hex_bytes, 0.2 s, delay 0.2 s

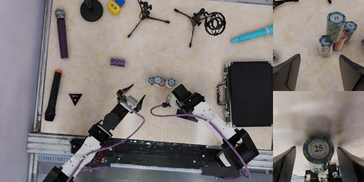R 289 1263 -23, 17 98 -6, 27 1 96, 66. L 4 1139 56, 63 17 76, 77 0 -64, 66. Camera 1281, 0 100 5, 100 0 0

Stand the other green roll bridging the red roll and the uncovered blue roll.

8078097FE7F580A7F05018057FF801800800800427
